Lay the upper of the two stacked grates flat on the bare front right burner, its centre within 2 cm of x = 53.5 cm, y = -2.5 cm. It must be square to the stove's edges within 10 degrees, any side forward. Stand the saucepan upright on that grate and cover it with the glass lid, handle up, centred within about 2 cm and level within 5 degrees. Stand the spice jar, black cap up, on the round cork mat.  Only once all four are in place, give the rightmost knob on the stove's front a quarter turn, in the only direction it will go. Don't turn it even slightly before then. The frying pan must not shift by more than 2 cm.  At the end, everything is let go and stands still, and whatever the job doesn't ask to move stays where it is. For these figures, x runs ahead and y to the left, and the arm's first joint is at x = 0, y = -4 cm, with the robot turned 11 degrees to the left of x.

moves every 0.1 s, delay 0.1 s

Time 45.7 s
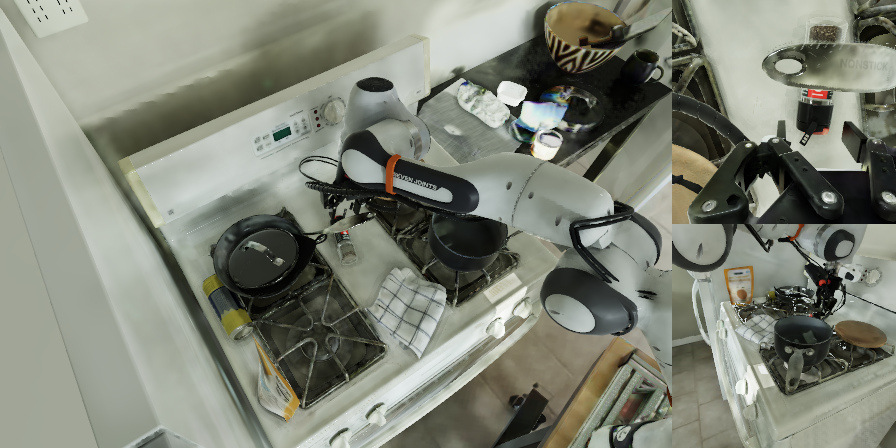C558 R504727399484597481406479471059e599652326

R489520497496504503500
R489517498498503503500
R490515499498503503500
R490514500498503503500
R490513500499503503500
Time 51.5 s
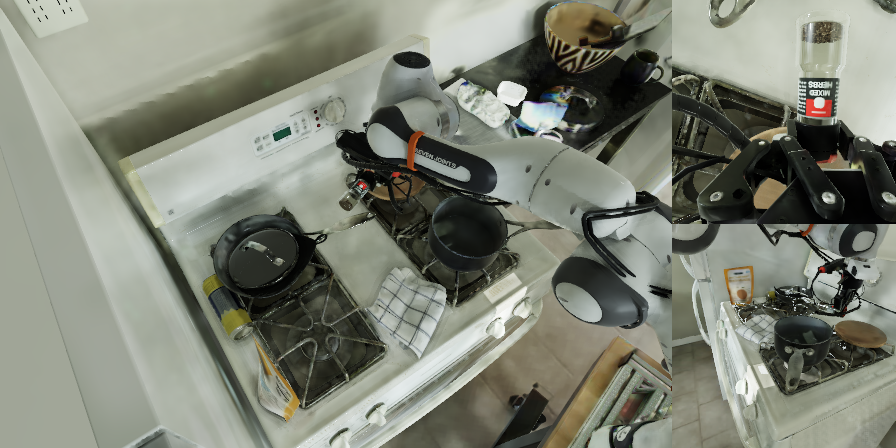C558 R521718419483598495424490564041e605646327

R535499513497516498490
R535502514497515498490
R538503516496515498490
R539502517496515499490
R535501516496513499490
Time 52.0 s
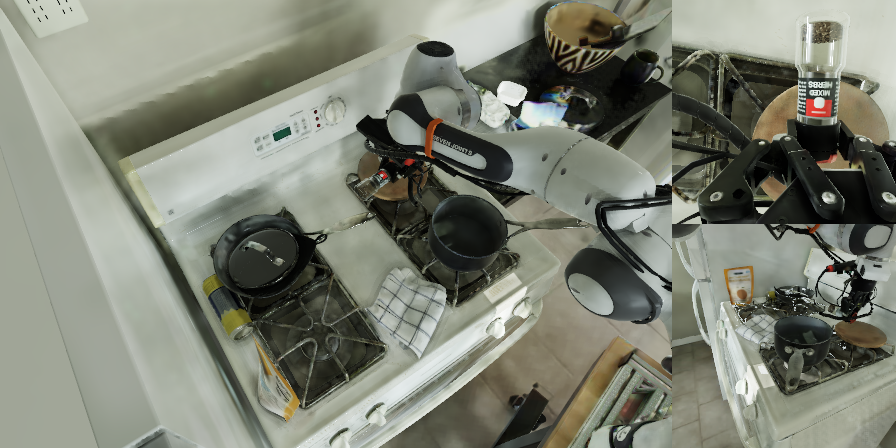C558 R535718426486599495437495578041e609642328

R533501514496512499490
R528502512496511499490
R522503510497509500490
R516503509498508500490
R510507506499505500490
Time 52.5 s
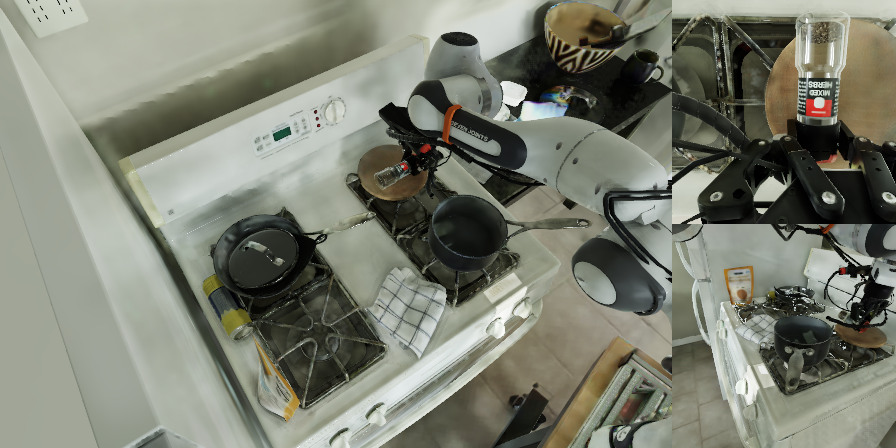C558 R548719431487599493448500586041e612642330

R505510504499503501490
R502512502
R501512503
R500512504
R498510505
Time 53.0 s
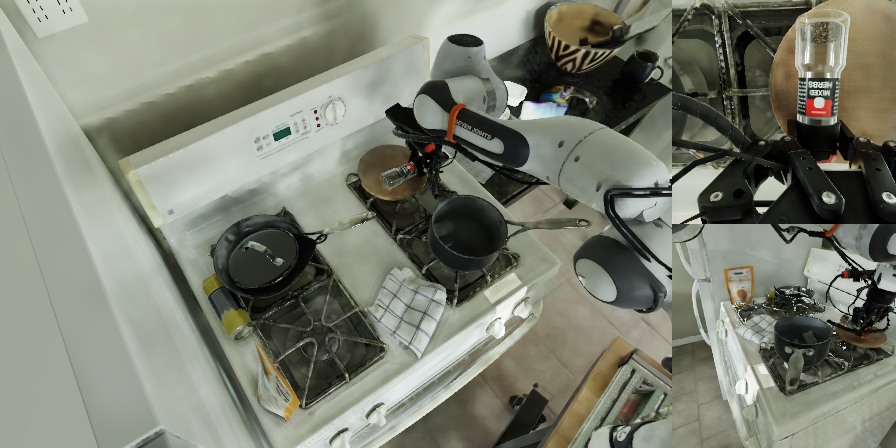C558 R551722431488599491451502587041e613642330

R497510506
R496510507502500502490
R495509508502500502490
R495507508503500502490
R494506509503500502490
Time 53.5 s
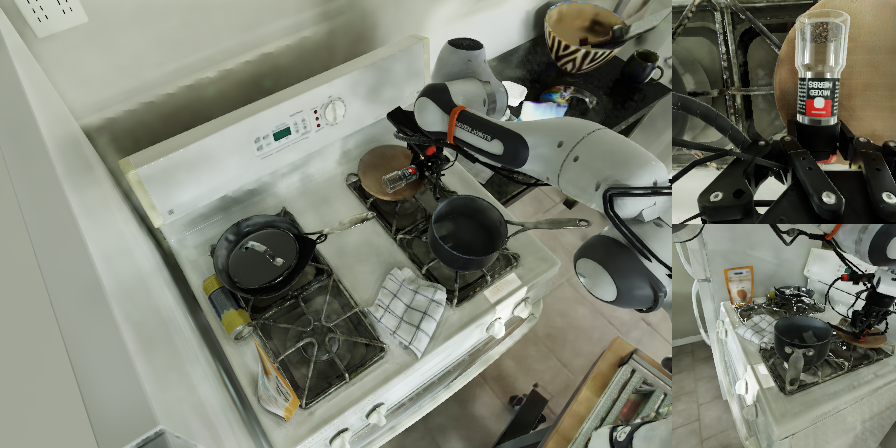C558 R552723430489599490451504587041e613642330

R494506509503500502490
R494505509503500502490
R494505509503500502490
R494505507502500502490
R496505505
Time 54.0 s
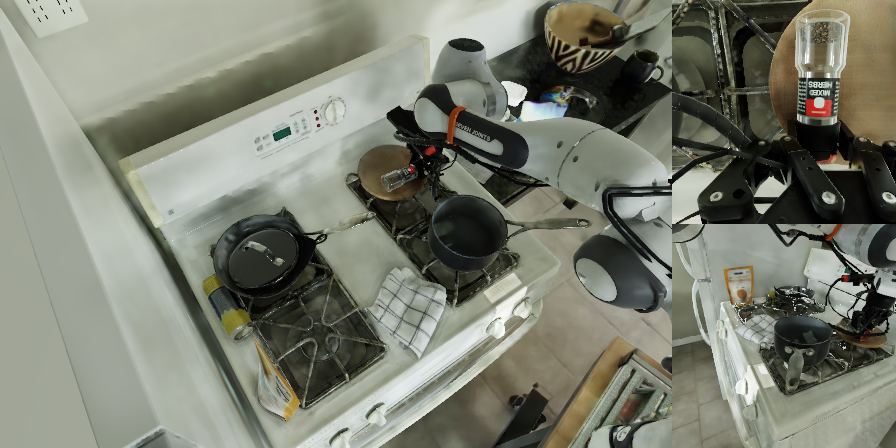C558 R551724432487599491452501588041e613642331

R497503503
R498501502
R498501502
R499501501
hold
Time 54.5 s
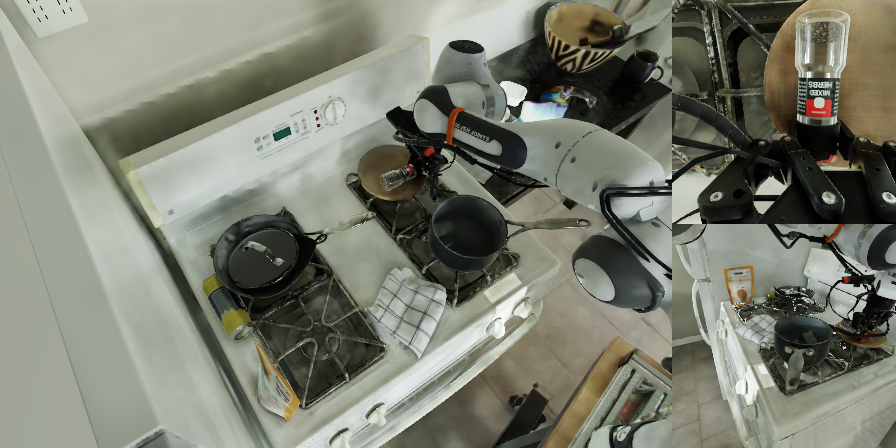C558 R550725432486599492452501588041e613642331

hold
R499501501500499500532
R499501501500499500532
R499501500500500500532
R500500500500500500524
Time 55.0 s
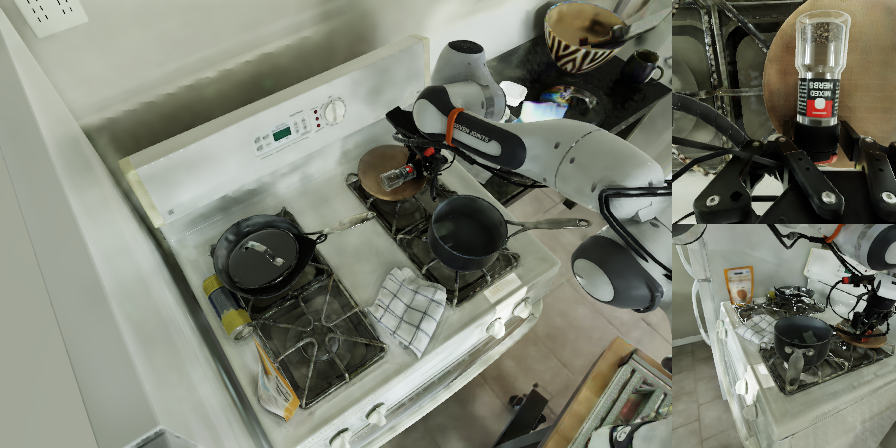C558 R550725432486599492451500587059e613643331

R501499500500500500514
R501499500500500500505
hold
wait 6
R497497498496500506500
R493494496493500513500
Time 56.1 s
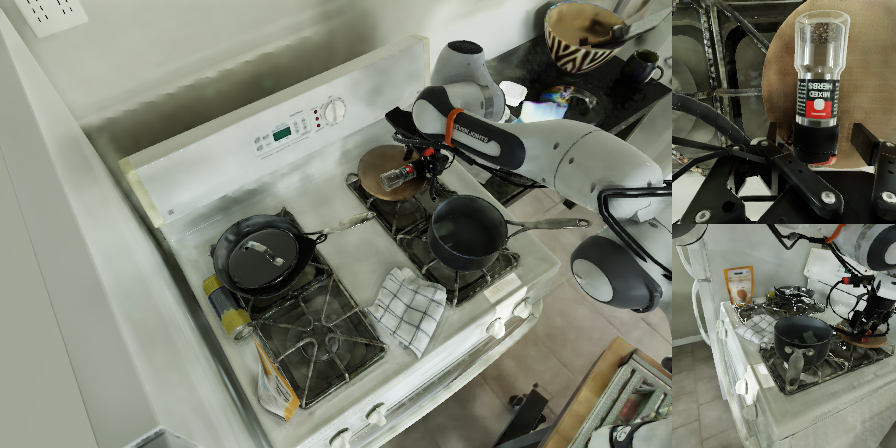C558 R550725432486599492451500587073e613643332

R491492495489500518500
R491492494487500521500
R491494492486500522500
R489495492486499521500
R491497493489499516500
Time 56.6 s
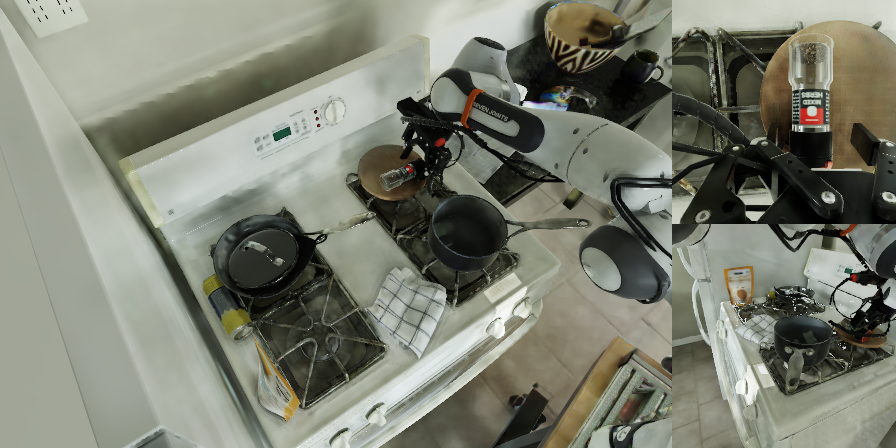C558 R546723431462590480452499588073e618644335

R490499493490499514500
R489501492491499514500
R489501491490498515500
R492501493491498513500
R495500494491499512500
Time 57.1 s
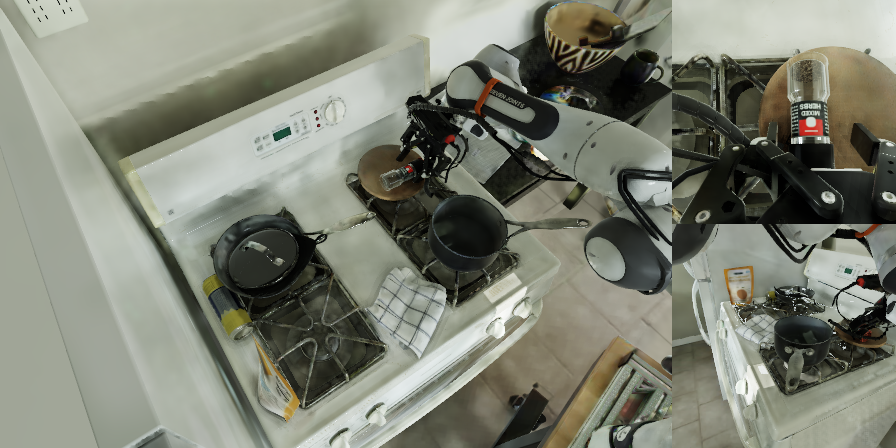C558 R543724430447580472452499588073e622647338

R496499496493499508500
R497497496495499505500
R497496496497499503500
R497495495497499502500
R498496495498499502460
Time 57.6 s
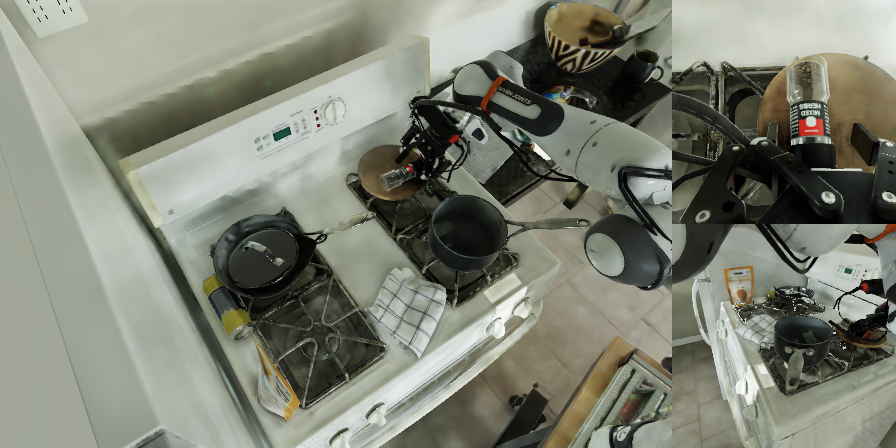C558 R542724430442576470452499588073e624649340

R500496496498499501460
R501497497498499501460
R501498498498499501460
R501499499499499500460
R500501500500500500460
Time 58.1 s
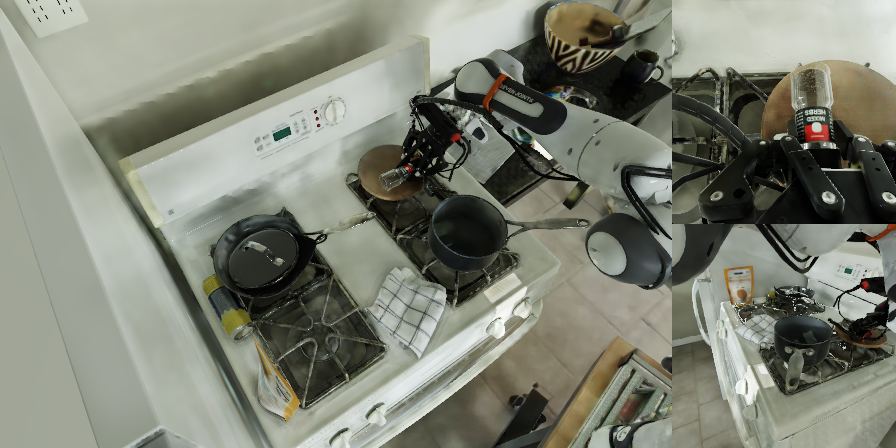C558 R542723429441574467451500587040e624649341

R499501500500500500460
R499501500500500499460
hold
hold
hold
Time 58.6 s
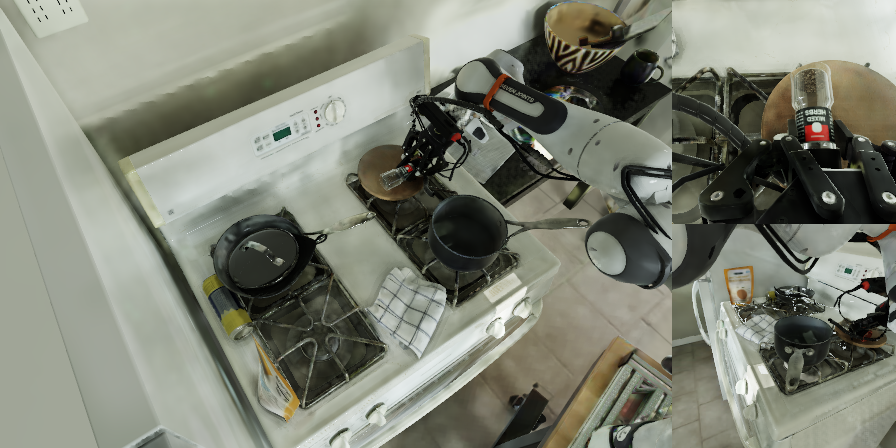C558 R542723429441574467451500587040e624650341

hold
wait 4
R500492501505498495490
R499482502510496490490
R499477503515494486490
R499474504518494483490
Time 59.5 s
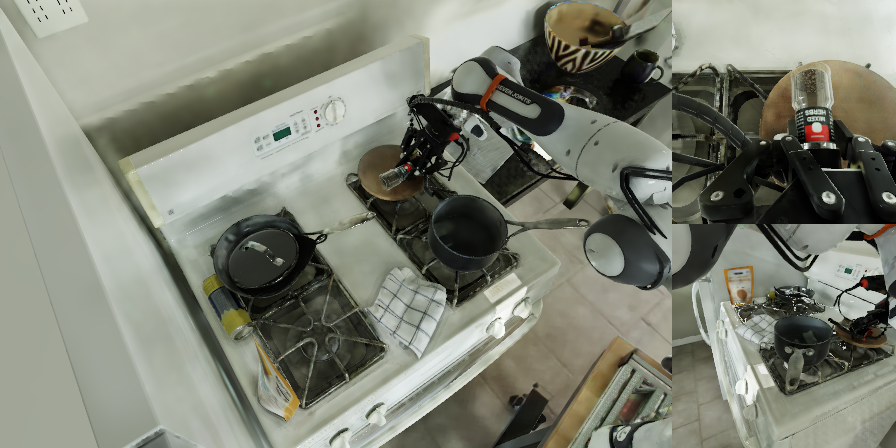C558 R541722429448580469447498585040e622649339

R499473504520494483490
R500475506521494483490
R502477506521494483490
R503480506521494484490
R504482505520493484490
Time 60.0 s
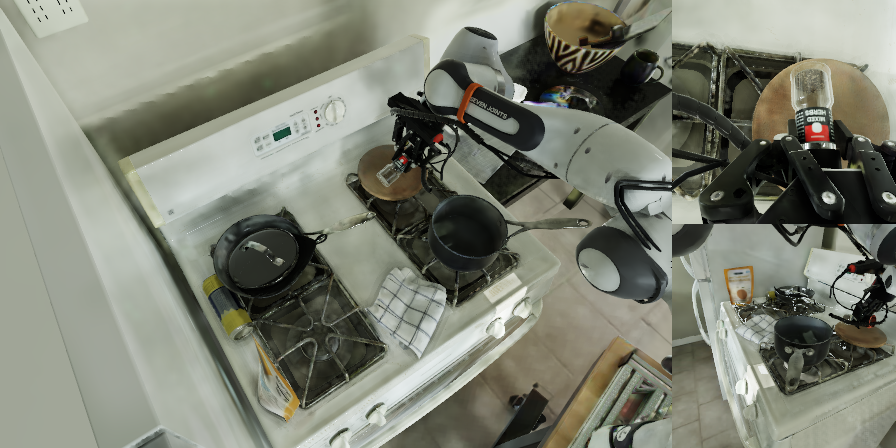C558 R539715431470594486437491578040e615645333

R505483504520493484490
R506484503520493484490
R506484503520493484490
R506485502520493484490
R506485501520492484490
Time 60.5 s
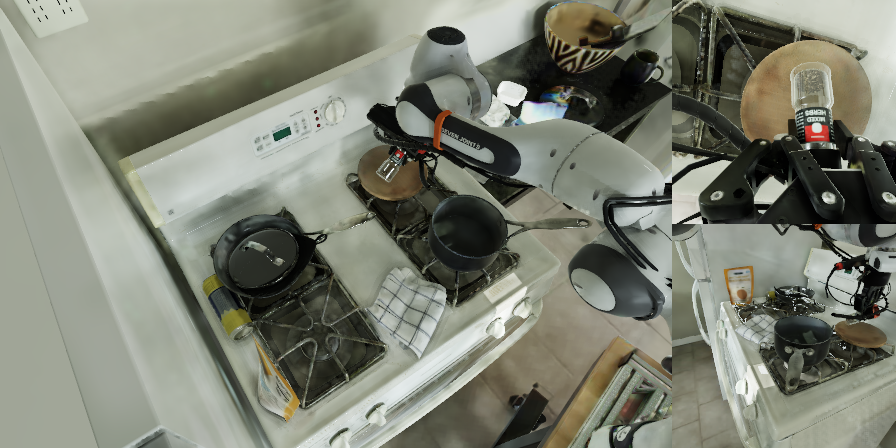C558 R538712434492599508428489568040e608641327

R507486500520492485490
R507487500519492485490
R508488499519492485490
R508489499519492485490
R508491499519491485490
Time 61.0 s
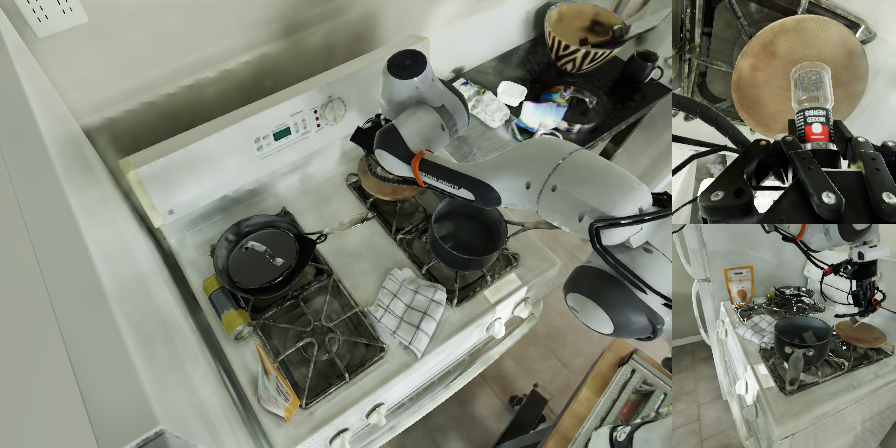C558 R537709436512594533419490558040e602638319

R507492498518491485490
R507493498518491485490
R507494498518490485490
R507497499518490485490
R507500499517490485490
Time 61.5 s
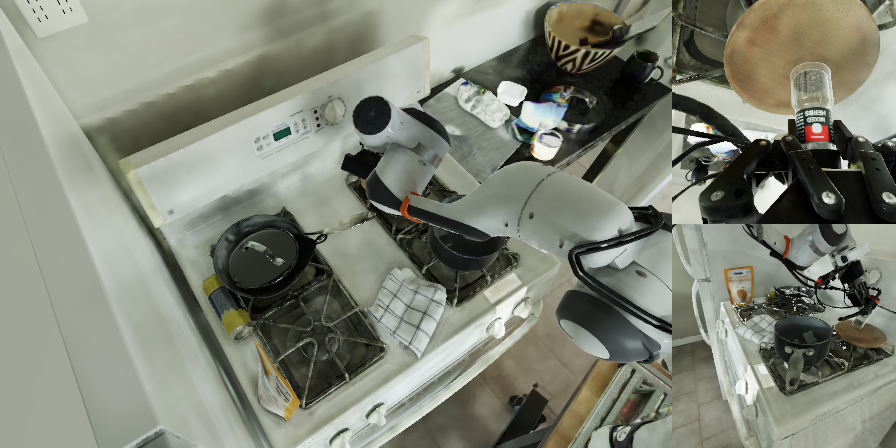C558 R536708437527578557412496547040e597637312

R507503498512492489490
R507506498508494493490
R507507500505495496490
R507505501503496498490
R507504501502497499490
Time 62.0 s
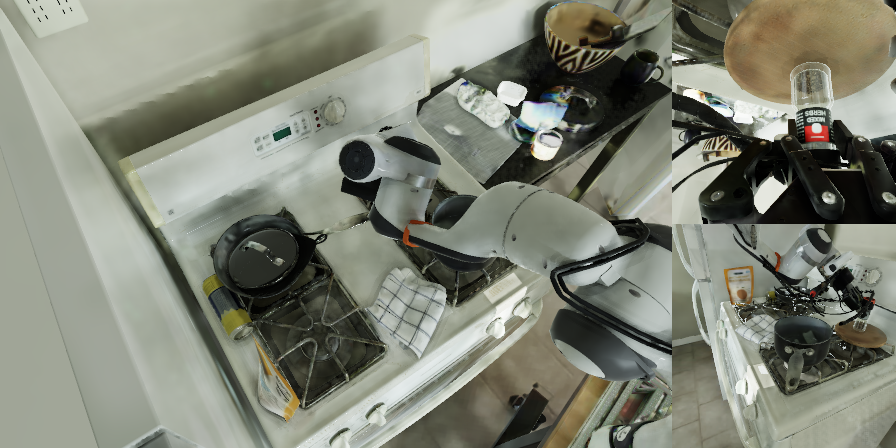C558 R536711437531568567409500542040e594637308

R506504500
R505502499
R504502499
R504502499
R504502499
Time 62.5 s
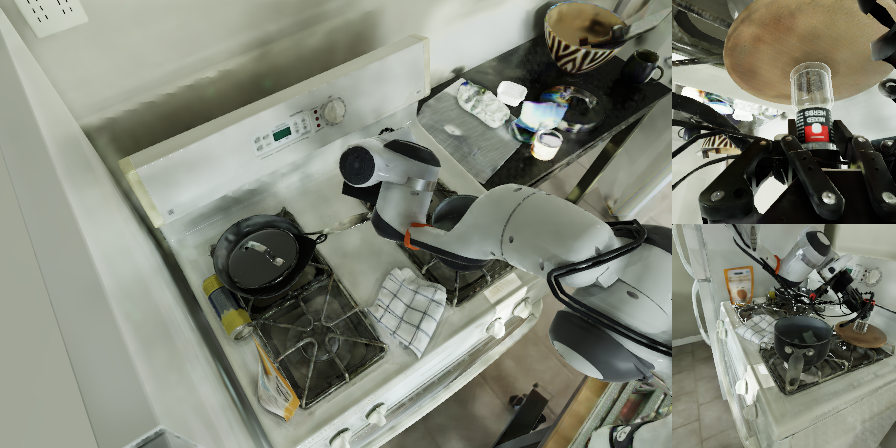C558 R536711437532567568409500542040e594637307

R504502499
R504502499
R505502499
R504502498
R504502497
R504502497
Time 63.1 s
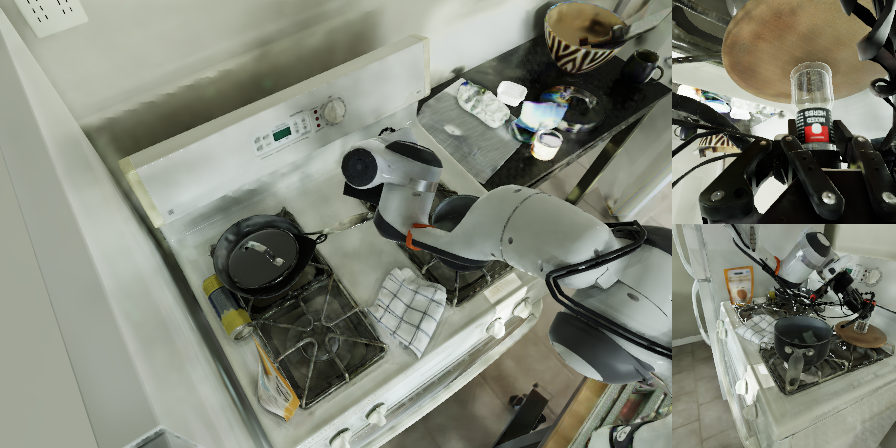C558 R536711438530566569409500541040e594637307

R504502497
R504502497
R504502497
R504502497
R503502497
